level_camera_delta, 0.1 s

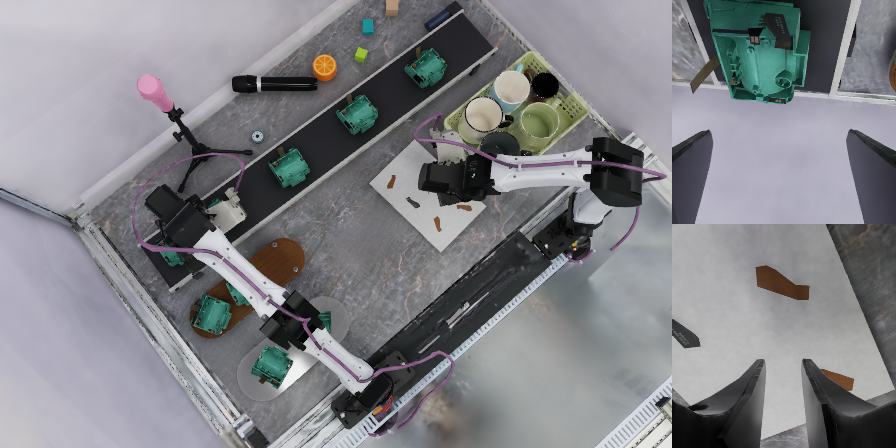R 257 1353 339, -9 93 35, 96 -1 28, 23. L -332 1253 195, -19 98 7, 58 17 -80, 82. Camera 1402, 0 98 19, 100 0 0

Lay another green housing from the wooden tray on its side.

R500500500500500500501 L530485481497503498501
